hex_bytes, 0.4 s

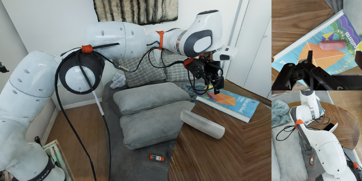R 353 345 554, 30 95 6, -8 -4 100, 78. Camera 404, -3 51 86, 100 6 0

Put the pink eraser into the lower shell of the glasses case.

7E081F8AA7E37E579B1C6
